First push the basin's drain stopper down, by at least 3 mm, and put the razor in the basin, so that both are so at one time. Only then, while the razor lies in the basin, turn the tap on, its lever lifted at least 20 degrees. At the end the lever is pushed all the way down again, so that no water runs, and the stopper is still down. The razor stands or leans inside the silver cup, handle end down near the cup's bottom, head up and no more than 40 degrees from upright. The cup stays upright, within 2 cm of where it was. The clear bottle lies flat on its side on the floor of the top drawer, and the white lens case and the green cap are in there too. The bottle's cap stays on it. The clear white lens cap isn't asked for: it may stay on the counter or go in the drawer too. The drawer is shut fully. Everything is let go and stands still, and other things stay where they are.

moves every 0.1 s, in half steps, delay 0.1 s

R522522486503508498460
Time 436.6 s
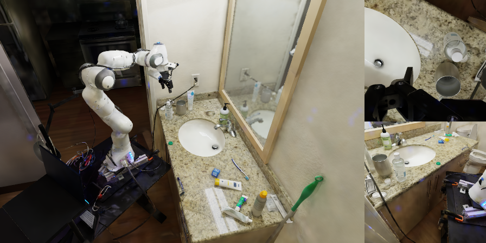C540 R468737612511599494440512579088e384656524

R545544474506514494460
R581580452511526491460
R607608433515534486460
R623626421516540485460
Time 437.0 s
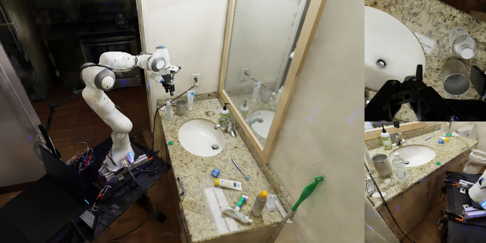C540 R475743609513599497446510583060e385656525

R627632416516542485460
R625632417515542483460
R625630421517542482465
R625628424517542482475
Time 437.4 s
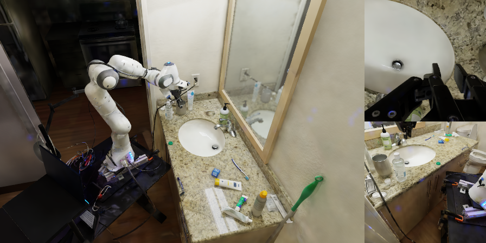C540 R494763596520598502465505593021e392655529

R626630426518542484484
R627630425516542485494
R630632425516542485500
R632634431516542485500
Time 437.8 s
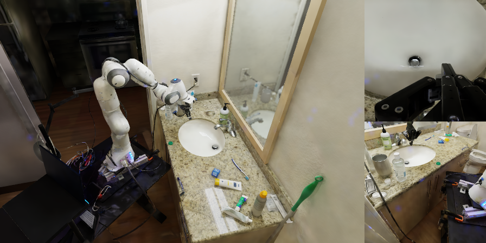C540 R511779586528596506483499599001e404656536

R637636440516542485500
R644640462519542486500
R647644478522542486500
R650650505525542487500
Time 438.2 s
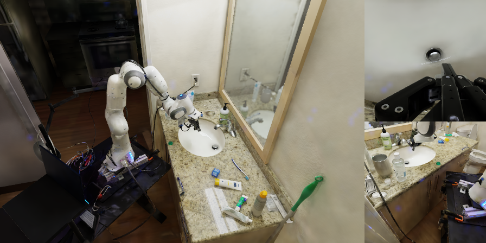C540 R530801574538592508506489599001e429666545

R651656523526542486500
R641652532523536488500
R631646536521532489500
R612628531516522492500
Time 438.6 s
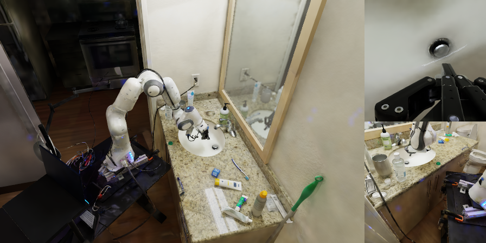C540 R548822575545589510523478595001e451684551

R596612525512514493500
R572582516508510495500
R553558509507506496500
R536540508505506497500
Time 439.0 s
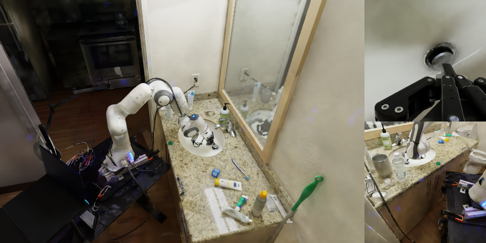C540 R559839578547588511528473592001e462701554

R525528506503504498500
R518524505
R514524503
R511520503
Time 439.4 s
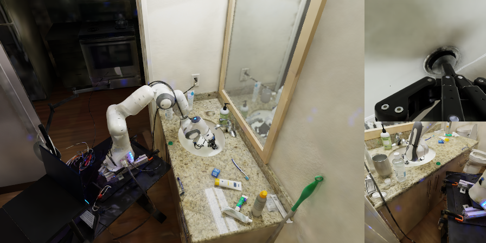C540 R562843578548587511529473592001e465706555

R508516502
R506514501
R506514501
R504514500
R504514500
R503514501
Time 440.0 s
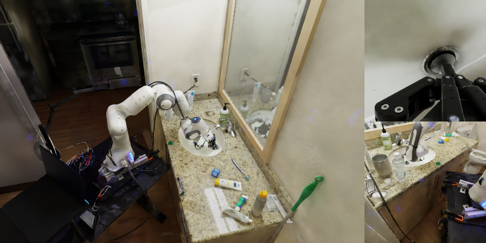C540 R563843578548587511529472592001e465707555

R503514501
R502514499
R492480498
R481446496
R448402488504506507500
R413360479506508513500
R372336469508510521500
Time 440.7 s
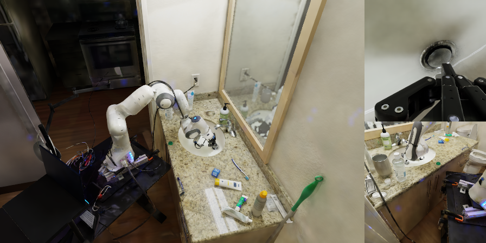C540 R562839578549586512530471591001e463702553

R339328462509510530500
R321334448509510532500
R311342437510510534500
R313358417509512532530
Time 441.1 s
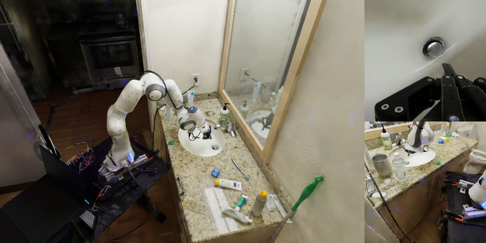C540 R548817576540590515537469587001e450681545

R318370399506510532530
R331388375503508531526
R339402360502506529517
R349416347501506528508
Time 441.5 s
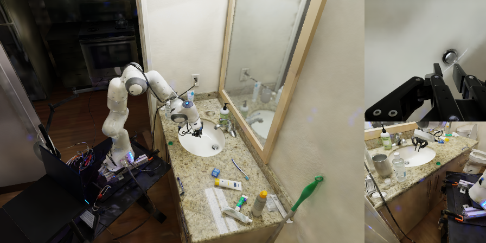C540 R527800563526595519549470582027e428664534

R355424341501506528500
R369430337502508525500
R382434335503510524500
R403442334506514520500
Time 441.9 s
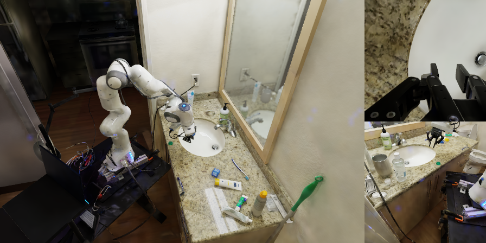C540 R509791539513597520558477578030e409657534

R421450333506516520500
R445462329503520517500
R469470326503522517500
R495478323502526515500
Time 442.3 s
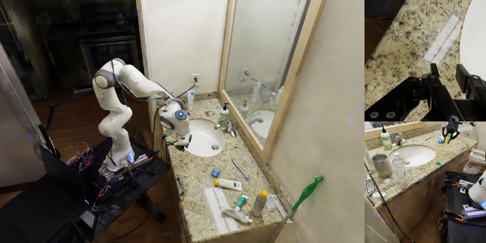C540 R499784512506598521568480570030e402656531

R516488320503528512500
R523502318504530507500
R522514316505532504500
R508526318507532496500
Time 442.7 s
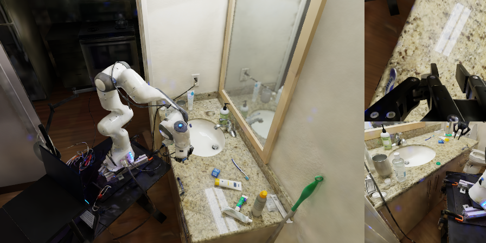C540 R501782485507597521579481558030e407657524

R495532319509530487500
R479538324509528473500
R467542324510526463500
R452550327508524452500
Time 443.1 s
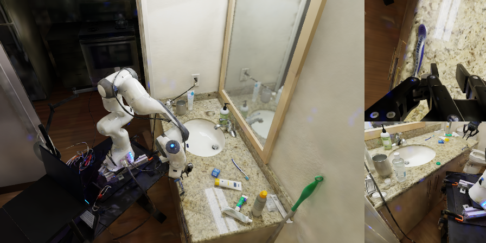C540 R499787458519595523586472542030e414660513

R442554329506524446500
R440562332504522443500
R440568337504522443500
R470596370506520442500
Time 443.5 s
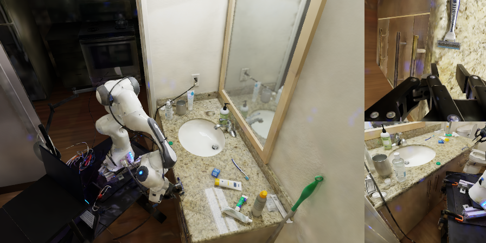C540 R489795432548585523581447527030e416666500

R498620400508518441500
R532632435507514448500
R555636460507510455500
R573612480506506468500
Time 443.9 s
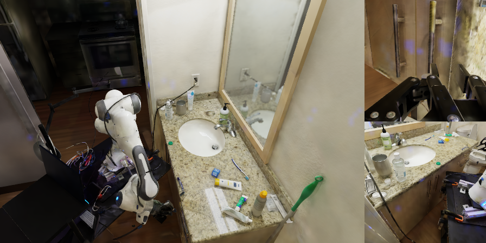C540 R485812419572567519565426515030e418678482

R579586490502502477500
R571552493499500487500
R561528492497500492500
R544512491497500495500
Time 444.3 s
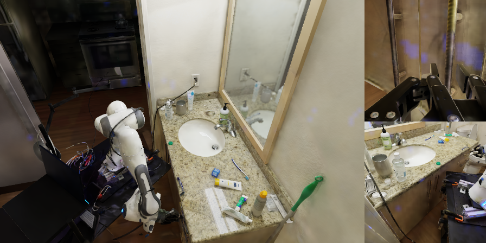C540 R494826419578559520558419511030e423691472

R530506491
R518504491
R509502492
R505500492
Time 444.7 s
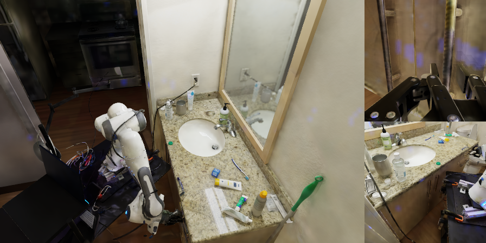C540 R500828419580557520556418511030e425694470

R503500493
R503498493
R503498493
R502500496
hold
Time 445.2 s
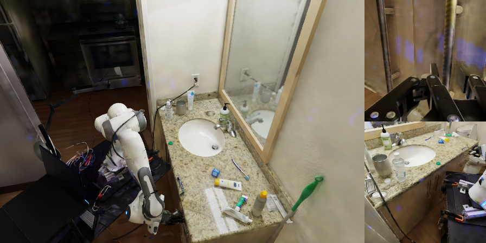C540 R500828418580557519556418511030e425694470

hold
hold
hold
hold
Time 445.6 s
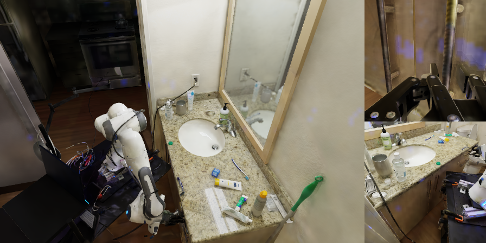C540 R500829418580557519556418512030e425694470

hold
R497498499500500500470
R497498499500500500470
R497498499500500500474
R498498501500500500484
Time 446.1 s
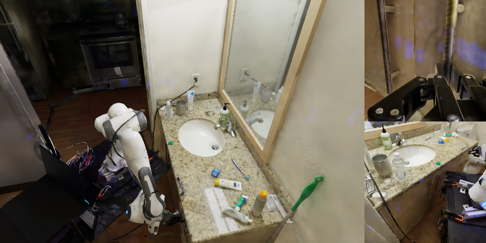C540 R500829418580557519556418512015e425694470

R498500501500500500488
R498500501500500500488
R498500501500500500488
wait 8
R465500494499500503490
R435502487499500506490
R392502475497500511490
R358502469496500517490
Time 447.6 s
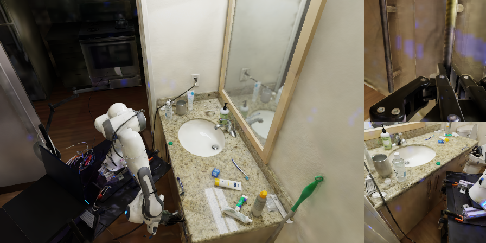C540 R498828417580557519556418513012e424694470

R337504463497500521490
R327504462496500524490
R327506462495500527490
R332506462495500529490
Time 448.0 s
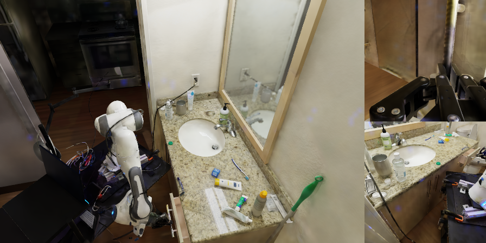C540 R478829412575564517562423515012e420690471

R336506464494500532490
R340506464495500534490
R352506468495500534490
R365508469494502532490
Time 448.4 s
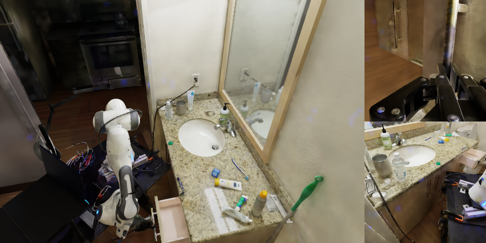C540 R458829408568572516570430517012e416687471

R390508475495502529490
R410508481497502525490
R440508488498500520490
R462508493500500514490
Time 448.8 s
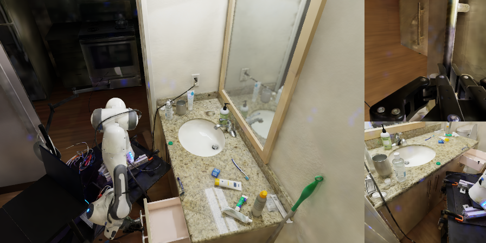C540 R441829404559580513577440519012e414686472

R476508496500500512490
R482508497499500510490
R482508497499500510490
R482508497499500510490
R482508497499500510490
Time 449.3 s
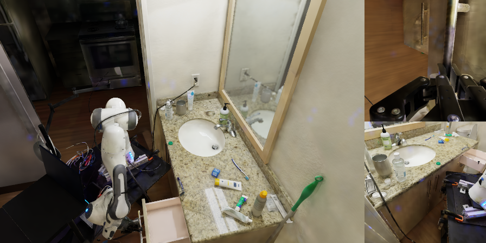C540 R439829403558581513578441519012e414686472

R485506498501500509490
R487506499501500509490
R488506500502500506490
R490506499502500506490
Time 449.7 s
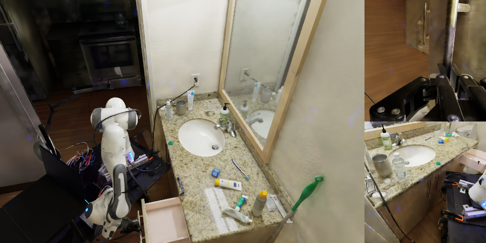C540 R438829403557581513579442519012e414685472

R491506501
R493506500
R493506500
R498504501500500504518
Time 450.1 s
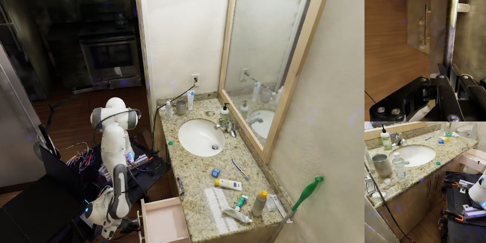C540 R438829403556582513580443519012e414685472

R506500501500500504518
R489472497500500504518
R483440499504500502509
R493388507502500506500
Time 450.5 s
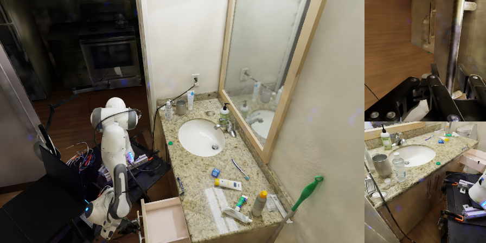C540 R435829402553584512581445520030e414684473

R509344518499498513500
R548330550497498518500
R581336577497496521500
R615378612496496524500
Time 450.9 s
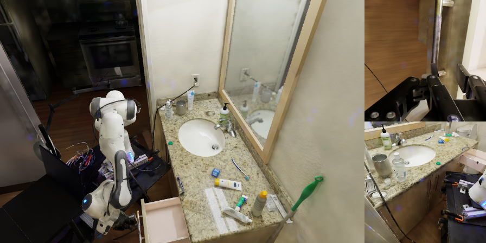C540 R433814400546588510585452522030e412676481

R635418635495496527500
R641450650496498528500
R641464652495498529500
R637466650495498529500
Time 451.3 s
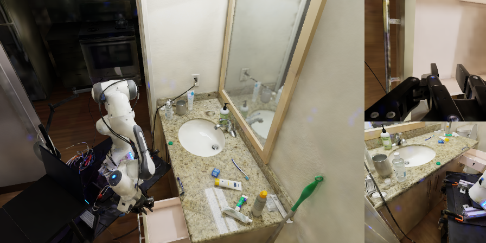C540 R455798416530595507591469528030e412663502

R634466645495498529500
R629464638494498528500
R627464630494498528500
R609470613494500525500
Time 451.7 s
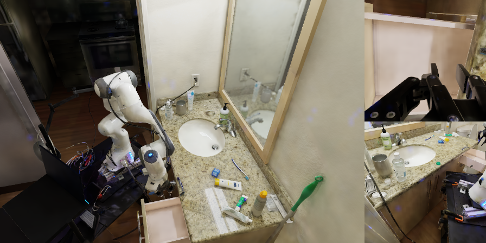C540 R478793437515599503593485532030e412660512

R593474600496502524500
R567480573499502522500
R549482552501504521500
R523488526503504517500
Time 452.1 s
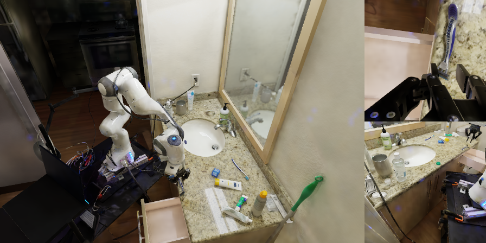C540 R494790453506600498594495535030e414659517

R508494509504504514500
R497500499505504511500
R493504497504504510500
R493504497504504510500
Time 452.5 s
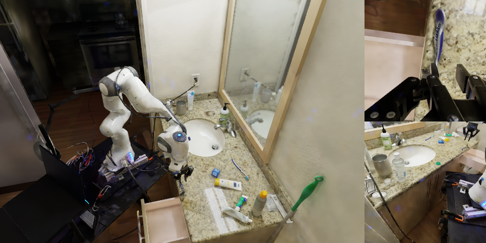C540 R497788455504600498594497535030e415660517

R494504499504504510500
R494502499503504508500
R496502498503502505500
hold
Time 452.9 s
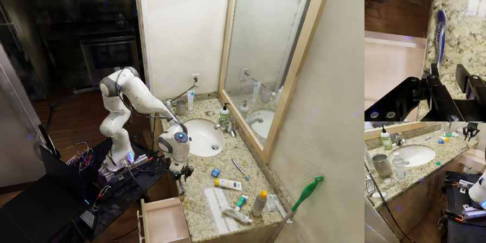C540 R496789455502600499594499533030e416660517

hold
hold
R500500504
R500498504
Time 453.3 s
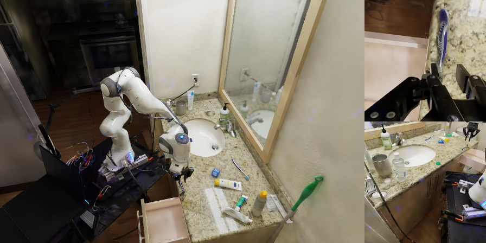C540 R496789454500600500595500532030e416660517

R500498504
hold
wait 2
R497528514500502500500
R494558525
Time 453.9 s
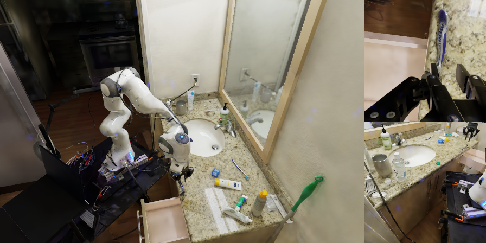C540 R496789455500600500594500533030e417660517

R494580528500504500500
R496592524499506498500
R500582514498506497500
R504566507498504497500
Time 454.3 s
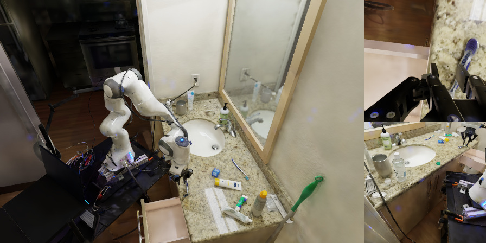C540 R494798458498600501595501532030e420662516

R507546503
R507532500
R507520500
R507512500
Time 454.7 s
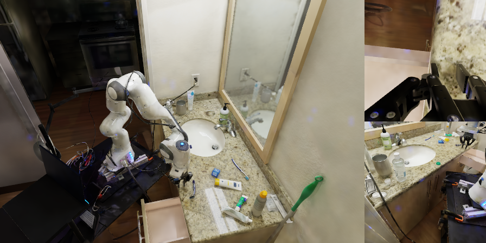C540 R494805459498600501595502531030e425664514

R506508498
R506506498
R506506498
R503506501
